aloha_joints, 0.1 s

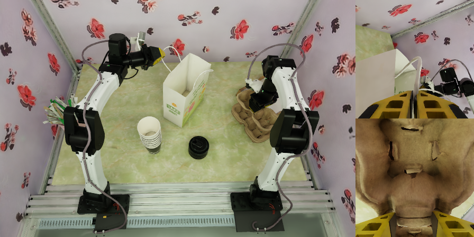R joints -6 109 103 -84 0 -32, 352 -343 164, -2 0 -100, 44 -90 -1, 34. L joints -12 113 101 -3 54 -54, 509 60 326, 40 -90 -17, -30 -30 91, 4. Camera -168 8 965, 51 0 -86, -2 -100 0
[-0.212, 1.980, 1.770, -0.056, 0.938, -0.940, 0.04, -0.102, 1.910, 1.792, -1.470, 0.004, -0.557, 0.36]

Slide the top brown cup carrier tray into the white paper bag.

[-0.212, 1.980, 1.770, -0.056, 0.938, -0.940, 0.00, -0.102, 1.900, 1.789, -1.474, 0.007, -0.557, 0.35]
